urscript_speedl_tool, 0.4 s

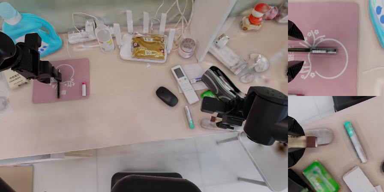R 308 784 155, 0 100 1, 23 -1 97, 22. L -410 790 340, -1 100 8, 99 0 12, 40. Camera 849, -1 95 32, 100 1 0

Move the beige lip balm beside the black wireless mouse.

speedl(in_tool([0.232, 0.018, -0.007, -0.07, -0.02, -0.80]), a=5) # right
rq_move(223) # right
speedl(in_tool([0.000, 0.000, 0.000, 0.00, 0.00, 0.00]), a=5) # left
rq_move(146) # left
